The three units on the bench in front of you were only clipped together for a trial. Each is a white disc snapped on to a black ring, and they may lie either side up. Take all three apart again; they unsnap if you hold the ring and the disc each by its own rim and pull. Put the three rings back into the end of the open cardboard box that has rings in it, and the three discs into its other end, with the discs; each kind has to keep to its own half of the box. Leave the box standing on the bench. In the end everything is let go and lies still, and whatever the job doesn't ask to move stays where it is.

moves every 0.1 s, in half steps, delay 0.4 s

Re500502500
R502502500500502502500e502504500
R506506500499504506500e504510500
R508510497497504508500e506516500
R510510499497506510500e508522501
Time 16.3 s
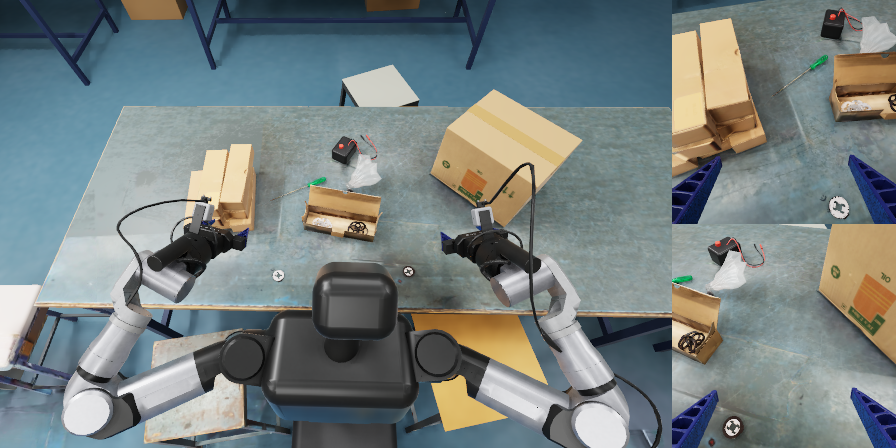C561 R583718365484560579598501520104e613684250 L423717371526556578595498470103e380690260

R510512499497508512500e508528501
R510516499497508514500e510532503
R510522499496506518500e510538505
R506526500494506521500e513540509
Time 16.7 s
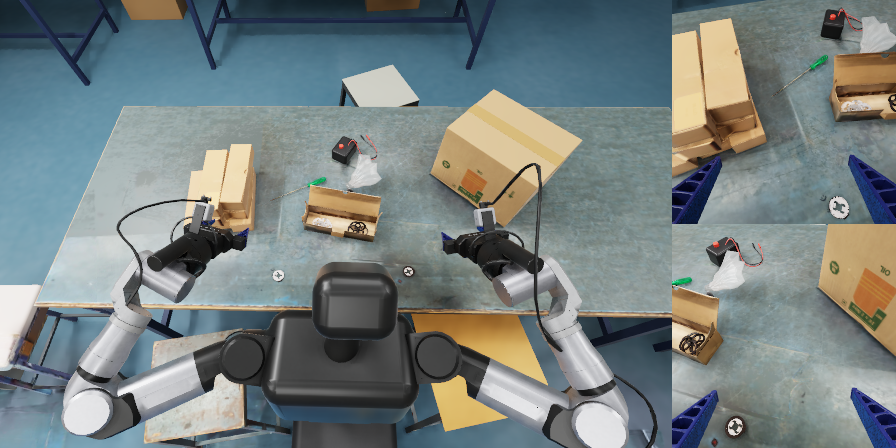C561 R584720365483560578598505517104e614687250 L423717371526556578595498470103e380690260

R502530500492508521500e513542513
R496534502490506523500e514546519
R490538505490504523500e514548523
R484540505488504523500e512550527
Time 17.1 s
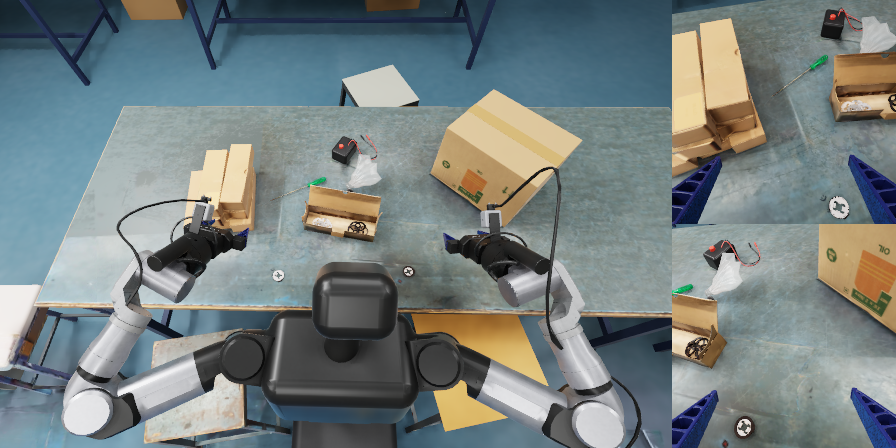C561 R586723365481560578598515513104e616692251 L423717371526556578595498470103e380690260

R476544504486502523500e513550533
R466546507484498523500e511552539
R458548507482496524500e510550547
R452548506482494522500e508546549
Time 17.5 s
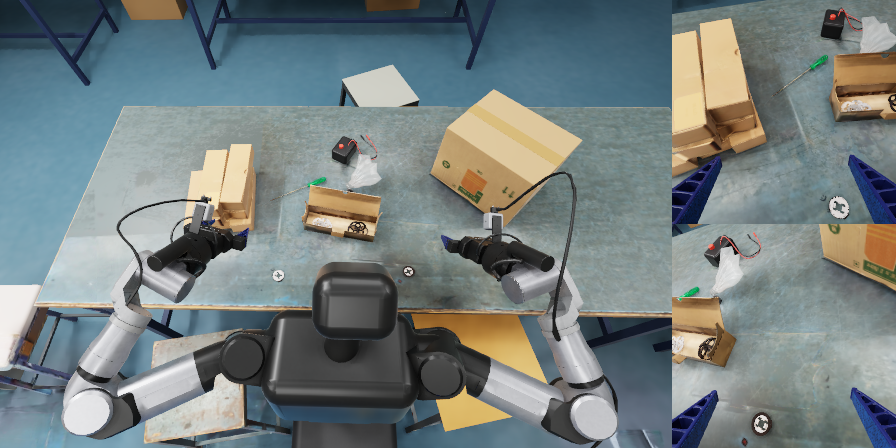C561 R585731365473562574594533506104e619703255 L423717371526556578595498470103e380690260

R446550504479492518500e504544554
R440548503477490516500e503540562
R434546501477488512500e501536566
R432546500477488508500e498530568
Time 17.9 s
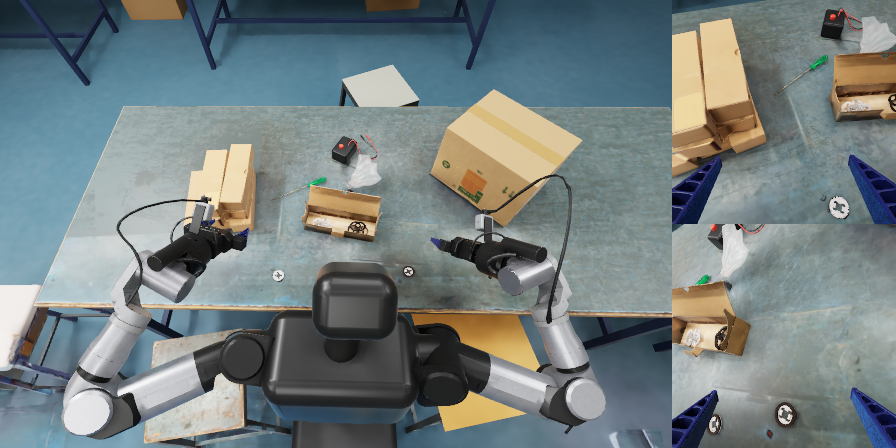C561 R578741366462566565587549502104e621713264 L423717371526556578595498470103e380690260

R431544496478486506500e494524569
R435544491478484502500e492518571
R439542489476484496500e490510573
R445538487477484492500e486502575
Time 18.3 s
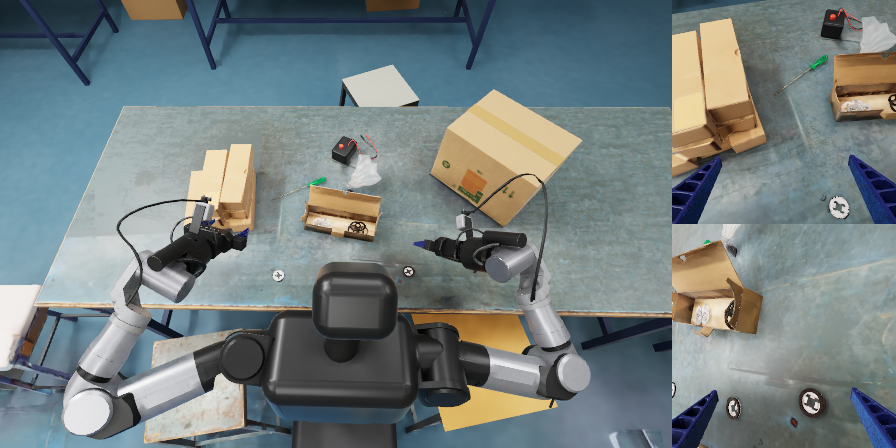C561 R567750366452570553582557499104e622720275 L423717371526556578595498470103e380690260

R453538484479484490500e484498572
R460536483479484486500e482492570
R471534484480486482500e480484568
R481530486484486479500e479480564
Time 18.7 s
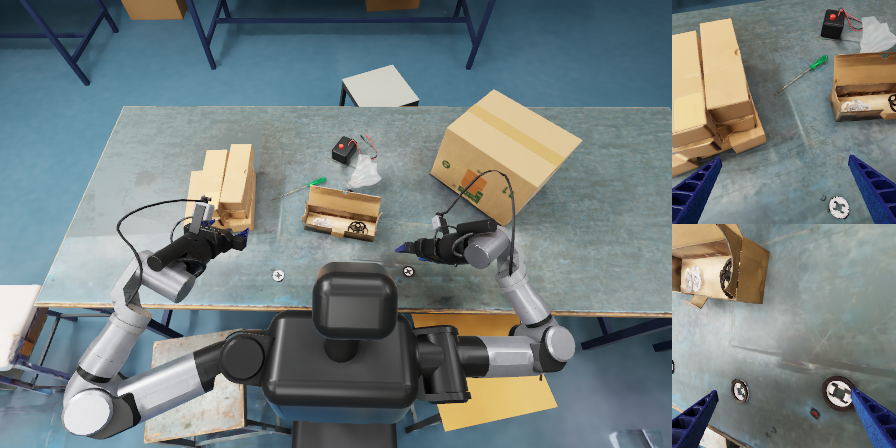C561 R553760364447578533582557498104e620723291 L423717371526556578595498470103e380690260

R489528485486488477500e479478558
R497524488488490475500e478474554
R505520492490492473500e476470552
R514516495492494473500e478470546
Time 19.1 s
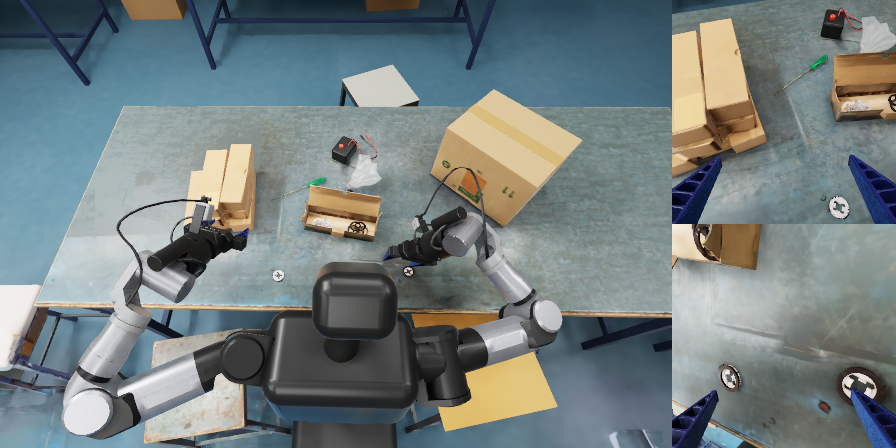C561 R545768361454587515588547499104e616721305 L423717371526556578595498470103e380690260

R520512498492494473500e479470540
R522510500494496474500e479470536
R524506502496498476500e482470528
R524504502498498478500e484472523
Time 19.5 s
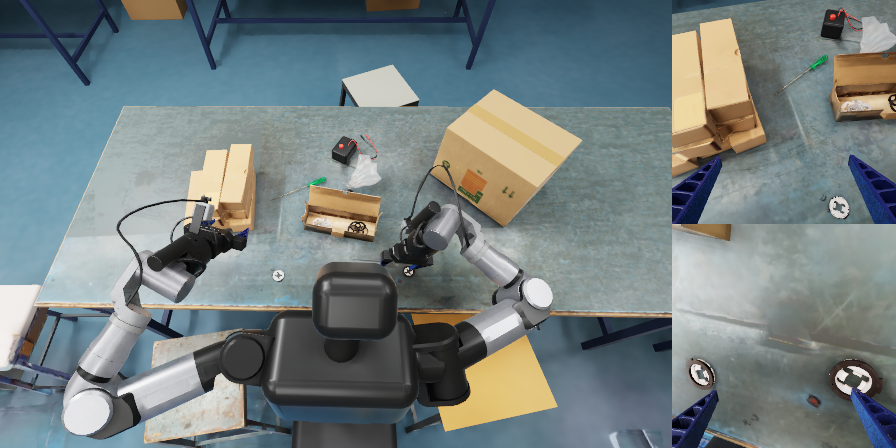C561 R545772358470595505595530502104e612716315 L423717371526556578595498470103e380690260

R524500504498500480500e486476519
R522498504499500482500e487480517
R518498504501500486500e489484513
R512498503501500490500e493488509
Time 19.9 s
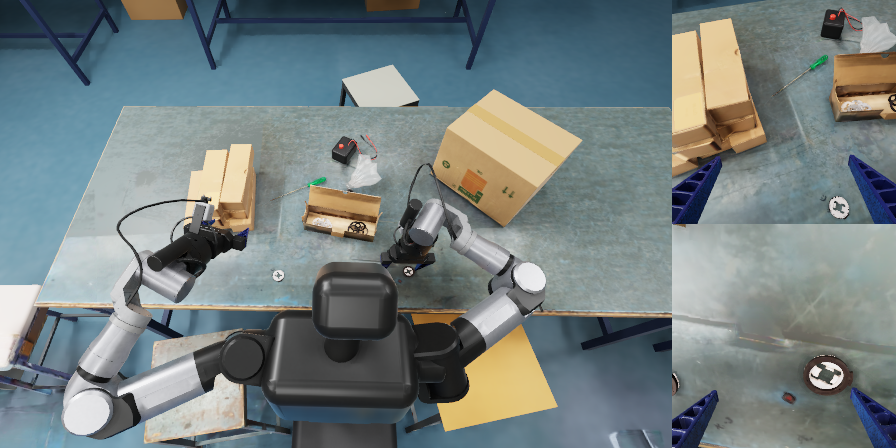C561 R550774358487599500599513503104e608710322 L423717371526556578595498470103e380690260

R508500501e496492504
Re498496502
hold
hold
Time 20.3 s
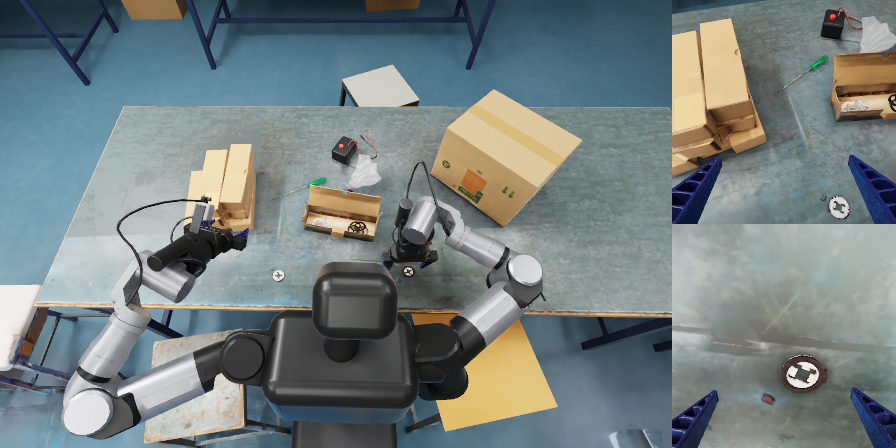C561 R554774359498600500600502503104e606707325 L423717371526556578595498470103e380690260

hold
hold
R502504500500500500460
R506506500500500500460
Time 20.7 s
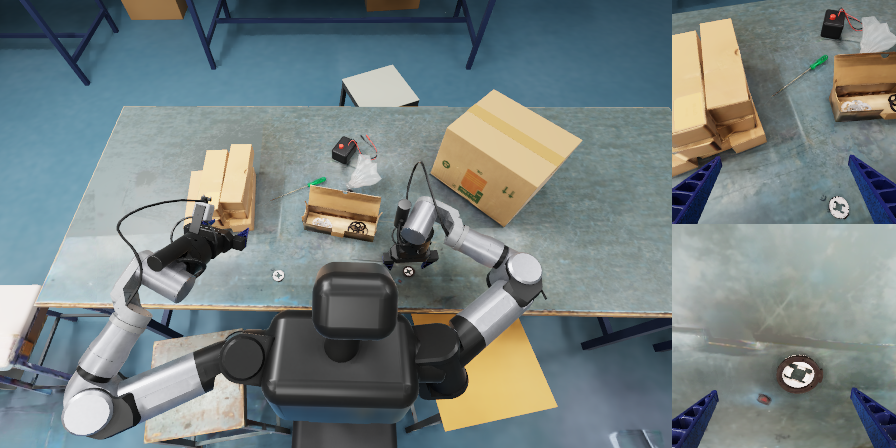C561 R555774359500600500600500503104e605706325 L423717371526556578595498470103e380690260

R508510497498500500464
R506512498498500498483e504486496
R504510498500502498493e502480498
R506506500
R506508498
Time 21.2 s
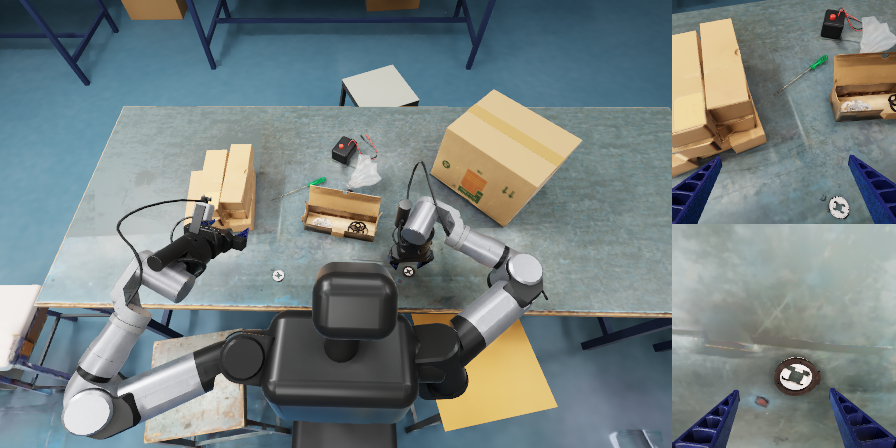C561 R555774359500600500600500503071e606706325 L423717371526556578595498470103e380690260

R506510498
R506510496
R504508496
R504508496
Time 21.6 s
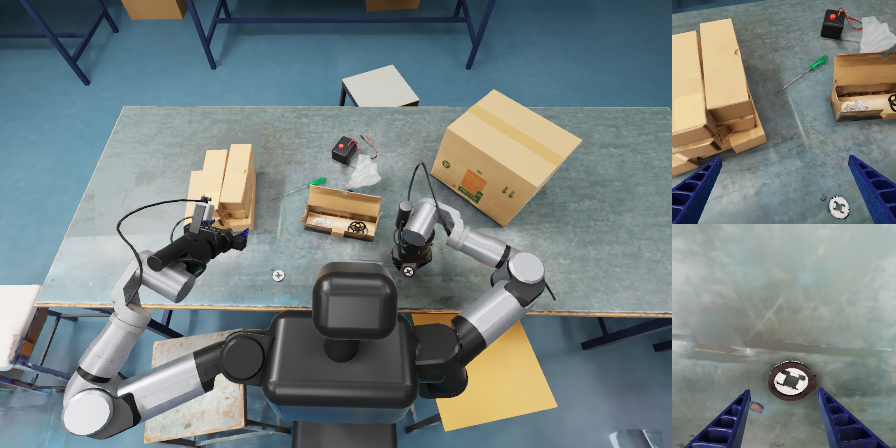C561 R556776359500600500600500503054e606704324 L423717371526556578595498470103e380690260

R506512496e504490496
R504512498e502490496
R502510498
R500508498
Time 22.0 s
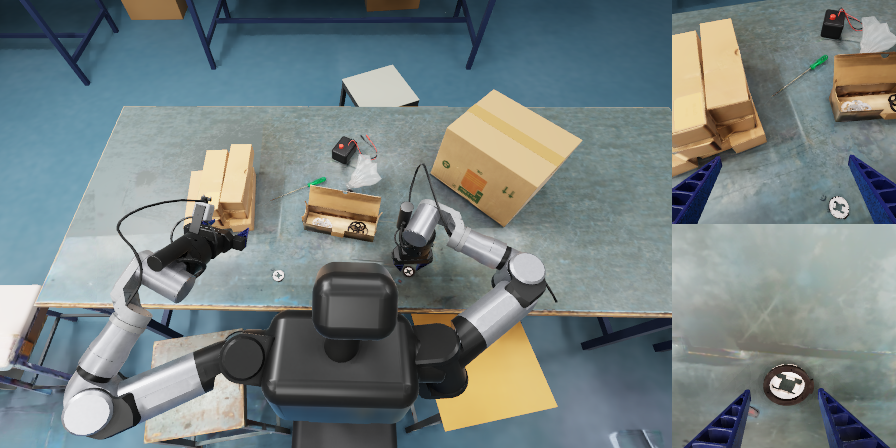C561 R557778359500600500600500503054e607704324 L423717371526556578595498470103e380690260

R500508498
R498508498
R498508496
R500508496
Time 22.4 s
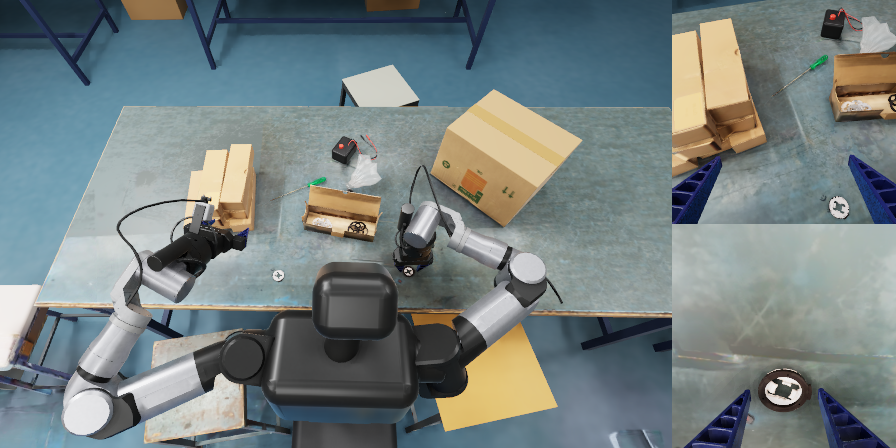C561 R558780359501600500600499502054e607703323 L423717371526556578595498470103e380690260

R500508498
R500500500
hold
hold
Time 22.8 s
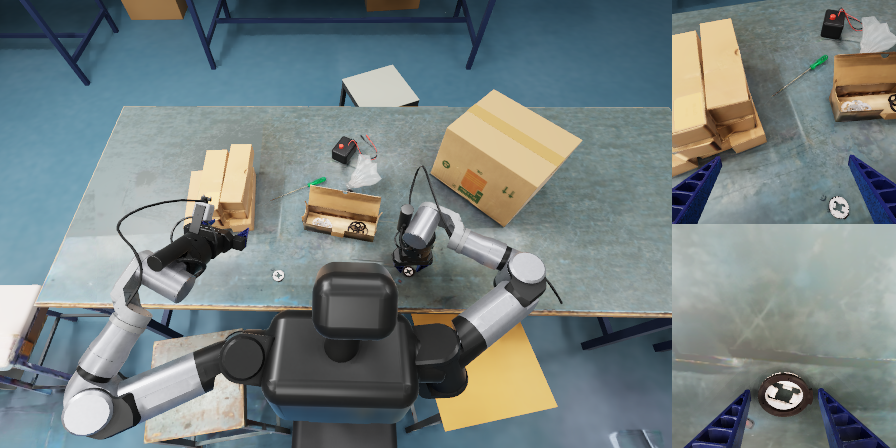C561 R558781359501600500600499503054e607703323 L423717371526556578595498470103e380690260

hold
R500498498
R500496498
R498496500
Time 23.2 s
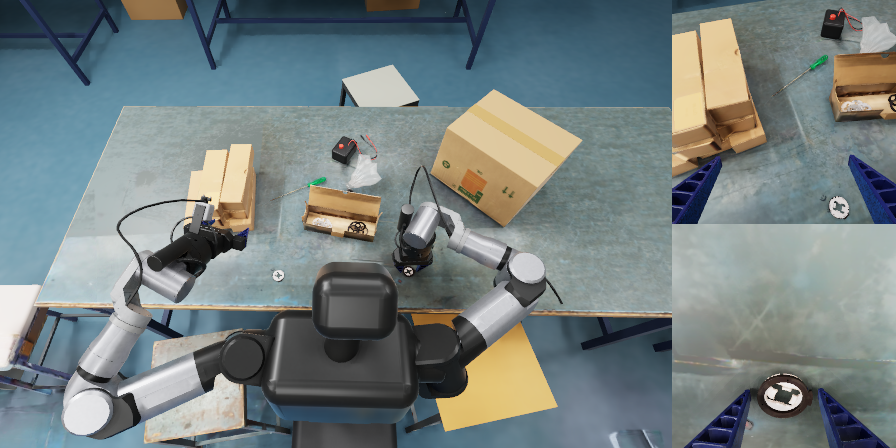C561 R558781359501600500600499502054e607703323 L423717371526556578595498470103e380690260

hold
R498498500502500500474
R500498500502500500474
R500498502500500500485
R500500502500500500491
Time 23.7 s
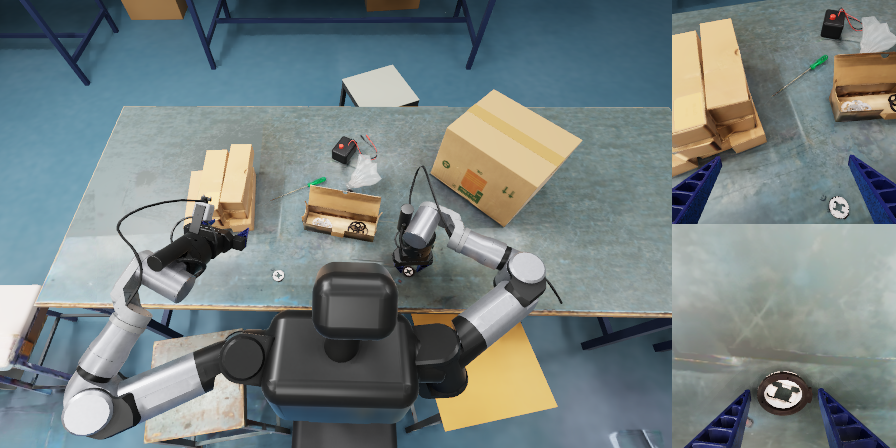C561 R558781359501600500600499503054e607703324 L423717371526556578595498470103e380690260

R500500500500500500491
R500500500500500500492
hold
hold
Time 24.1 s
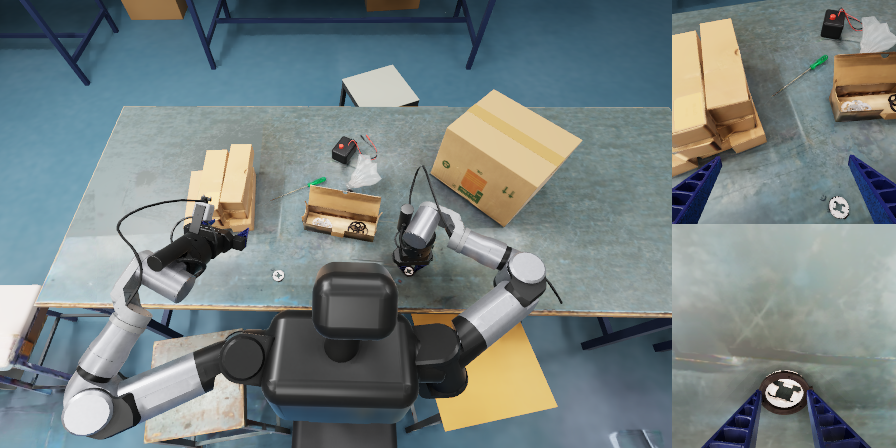C561 R558780359501600500600499503037e607703324 L423717371526556578595498470103e380690259

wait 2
R498482500 L492502499500498494460
R498464500 L484504497499494488460
R484446501500502504490 L476512496498492478464
R470438500499502508490 L474518496498492470483
R472452504499502508490 L478516498498492476494
R462462503497504514490 L490520499498496472500
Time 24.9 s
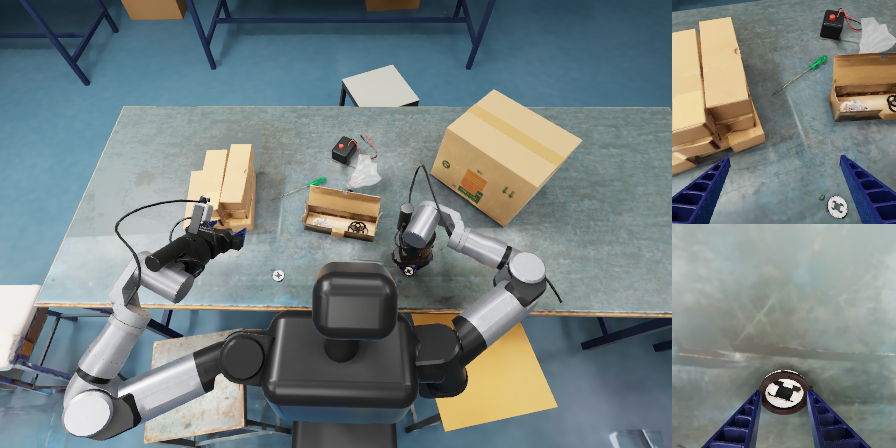C561 R558778359501600500600499503037e607702324 L422717371527556578596495471080e381691258

R450464500492506525490e498484500 L500526500497500464500
R442462503492508529490e500486498 L510532503495502460500
R446466504492510527490 L522534504495506460500
R444466501492508529490 L539532507495512460500
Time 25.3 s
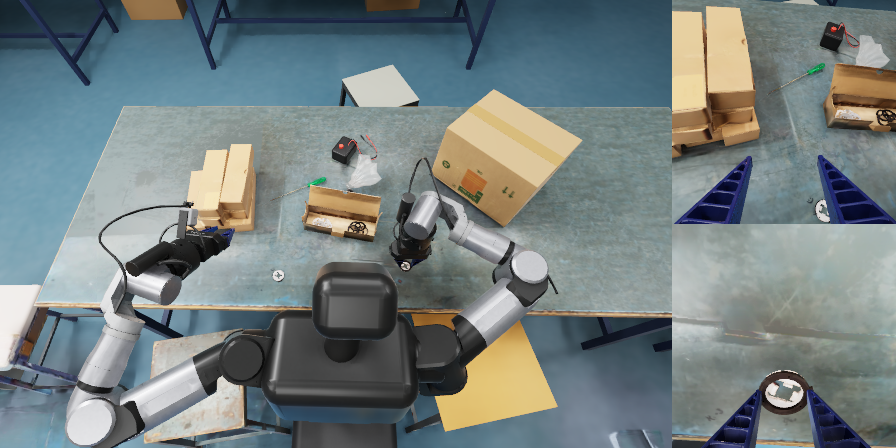C561 R552768358495600498600505501037e606699325 L419720370533552579594477476054e381695254

R446468500491508531490 L547530508497514460500
R452472500490508529490 L559526509497516464500
R452474502492508527490 L567522509495518468500
R470484500495504516490 L545512504496514480500
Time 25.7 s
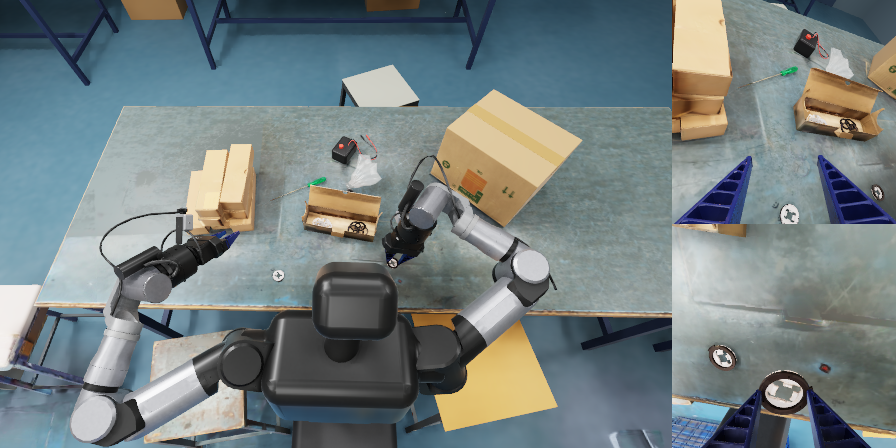C561 R540760358475596493597525495037e605697325 L422727371550543575583451473054e380702255

R474486500495504516490 L544510502497514482500
R464480499492506523490 L562510503498518478500
R472484498494506519490 L552508502499516482500
R472484500494506519490 L552504500499516484500
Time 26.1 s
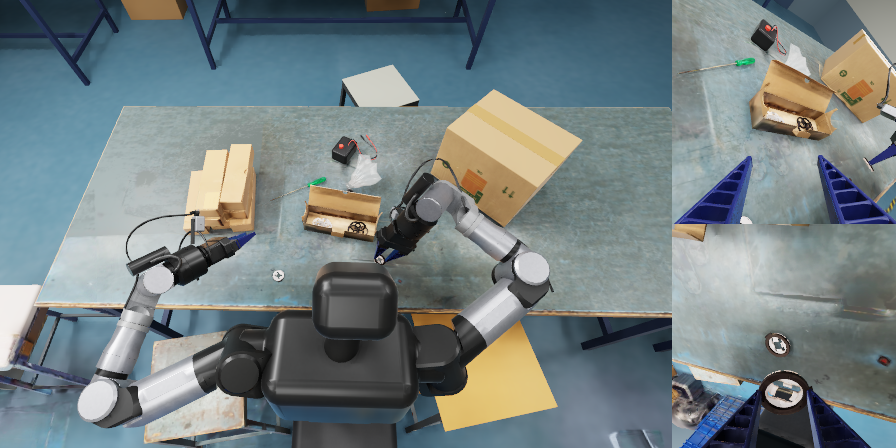C561 R531755359457590490590542488037e606699324 L433731372566532568567434466054e378709260

R466480499492506525490 L564504499497520482500
R476488500496504518490 L548504498497514488500
R476488498494504519490 L548502496499514490500
R464480499492506525490 L562500493499520486500
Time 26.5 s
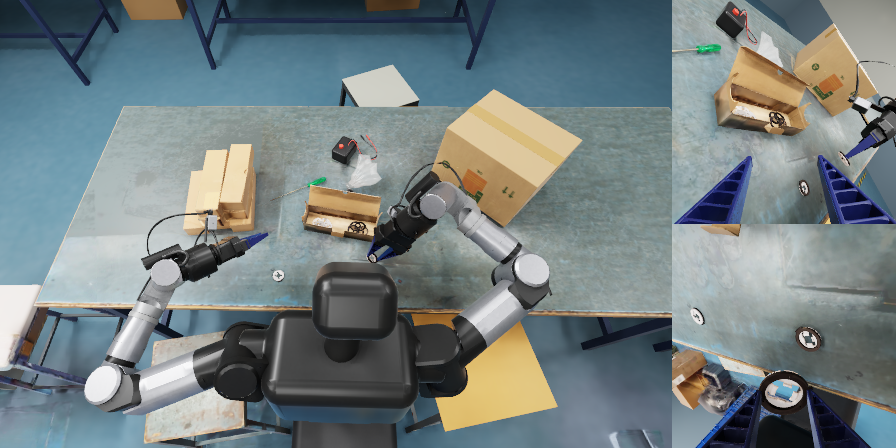C561 R524750359444582488582554483037e606701324 L445733372578522559552424460054e376715268

R462480501490508529490 L569500488497524486500
R464480499490508529490 L565498489499522488500
R468482499490508529490 L561498487499522490500
R468482497490508529490 L559498485499520490500
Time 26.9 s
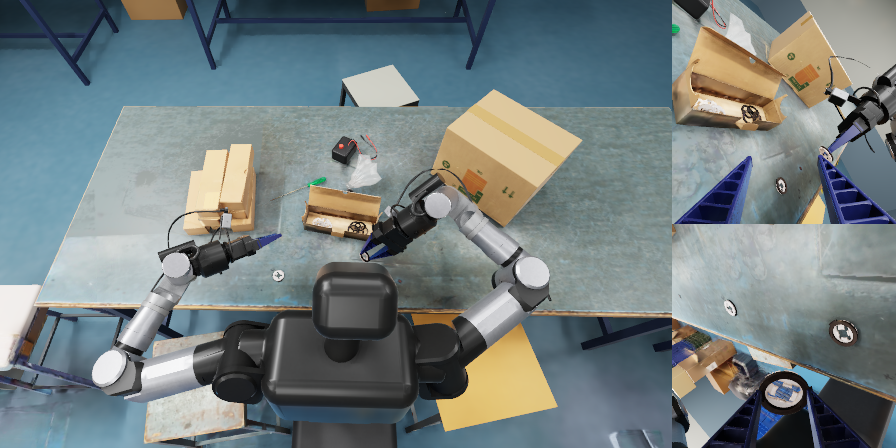C561 R519747358433573487574564478037e607703323 L454734372585516551541420457054e376718275

R470484498490508529490 L555496485499518490500
R472484498490506529490 L551498484499518492500
R474486498490508529490 L547498484500518494500
R476486498491508531490 L543498482498518494500
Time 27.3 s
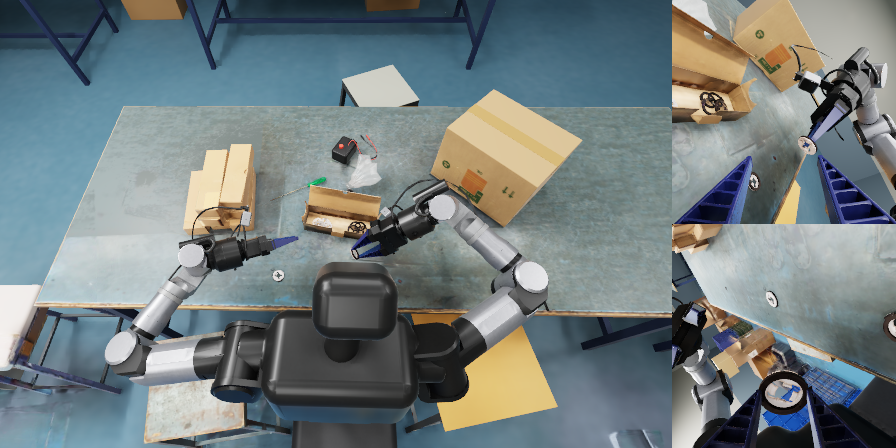C561 R510742359417554488555577469037e609710321 L469734369594508534525416452054e377724287

R478488496491506531490 L539498485498516496500
R478488498488508529490 L535498485500514496500
R480488498488508529490 L533498485500512496500
R484490497490506527490 L529498486500510498500
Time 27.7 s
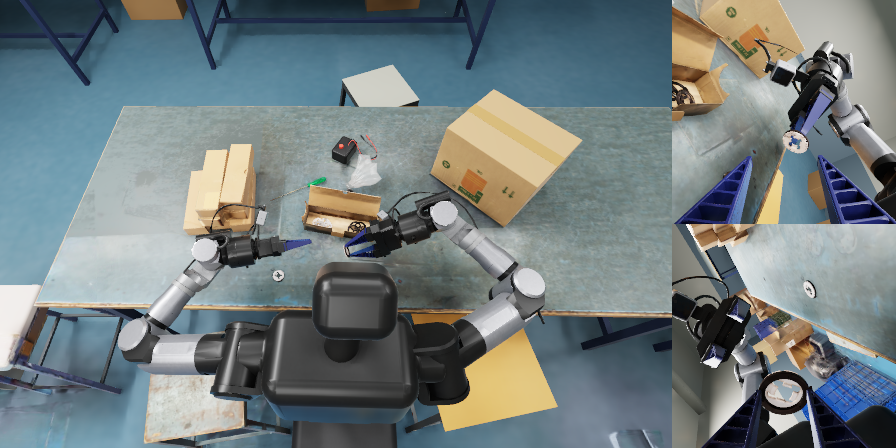C561 R504738359407534490536585461037e610717318 L479733365598503522514414450054e379729294

R490496499493504517490 L515498493500506500500
R492496501495504514490 L513500493500506500500
R492492499495504516490 L515500491500506498500
R492496499495504512490 L513500491500506498500
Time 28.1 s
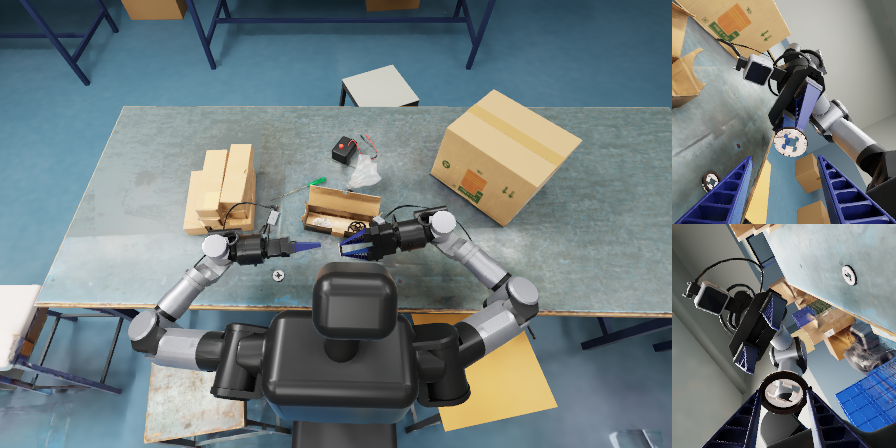C561 R500735359401513493515587454037e609726315 L486733362599501513507414450054e382732300

R492496499499502506490 L511500493500506500500
R494496499 L510500495
R494496499 L510500495500504500500
R494496499 L512500495500504498500
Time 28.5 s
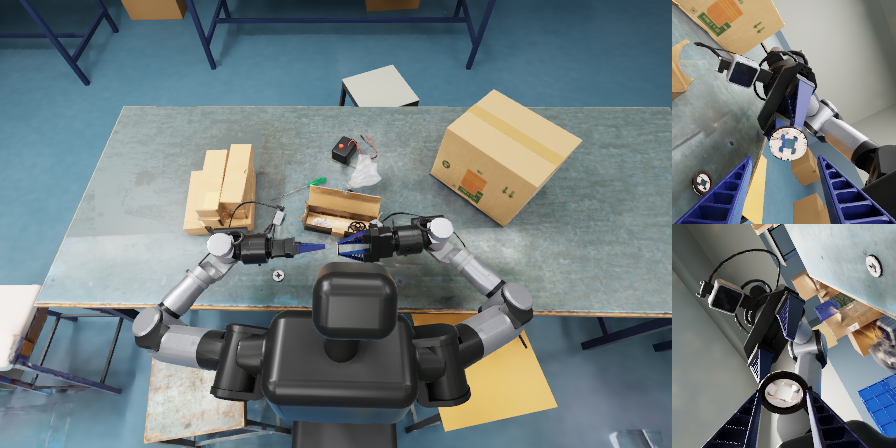C561 R498734359400502496504587450037e608732313 L489733361600500508504414450054e383734302

R492496497 L510500495500504498500
R494498497 L506500496
R496500496
hold
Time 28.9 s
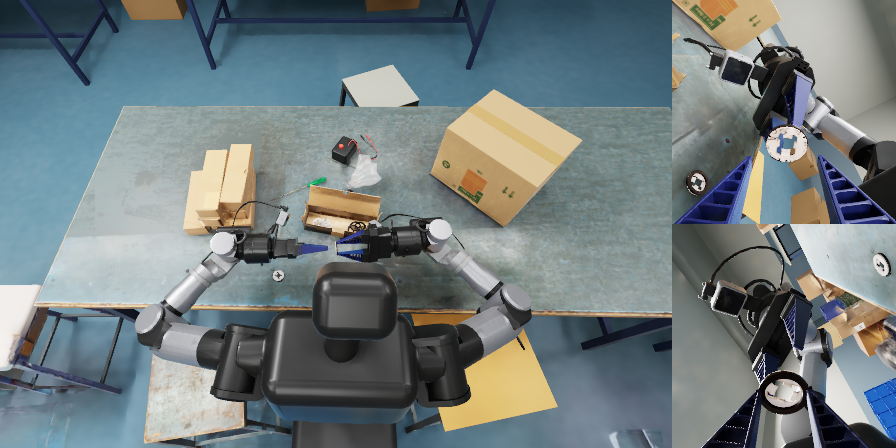C561 R497733359400500497502587450037e607734313 L491733359600500505502414450054e384734304

hold
hold
hold
L504500500
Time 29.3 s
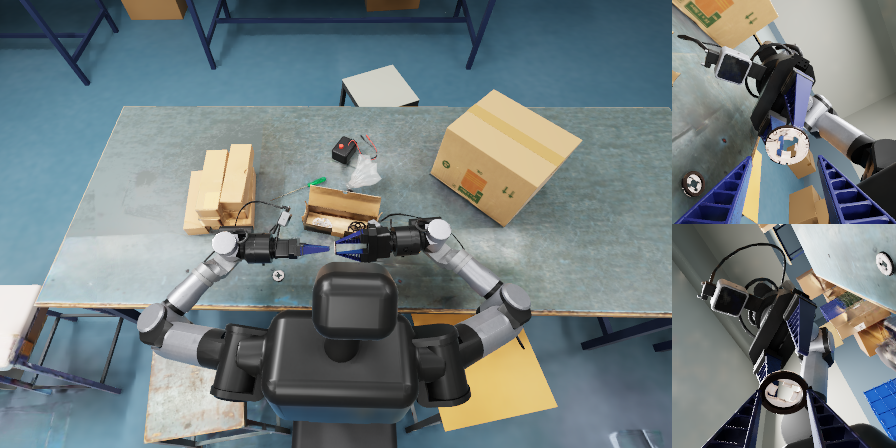C561 R497733359400500497502587450037e607734313 L492733359600499504501414450054e384735305

L506498500
L510498497
L510498497
L508498497
L508500501
L510500501
L508500499
